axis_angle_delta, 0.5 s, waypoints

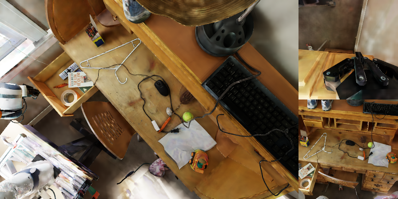R 295 419 59, 18 -2 -98, 11 99 0, 0. Camera 627 -287 1091, 7 5 -100, 58 -81 0

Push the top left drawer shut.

position: 11.7 -2.7 0.0; rotation: -0.13 -0.99 0.01 4.7
